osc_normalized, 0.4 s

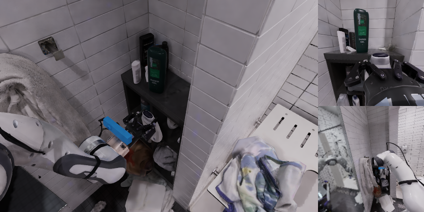R 753 -136 129, 89 -45 10, -46 -89 1, 69. Camera 241 -296 824, 63 15 -76, 23 -97 0

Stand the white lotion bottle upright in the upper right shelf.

[0.072, -0.043, -0.266, -0.030, -0.052, -0.012, 0.33]
